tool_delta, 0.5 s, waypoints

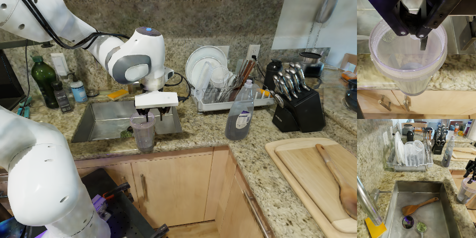R -97 439 643, -5 98 20, 99 2 17, 51. Camera 739, 0 57 82, 100 0 0

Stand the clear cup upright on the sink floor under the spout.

R499500504498501500501
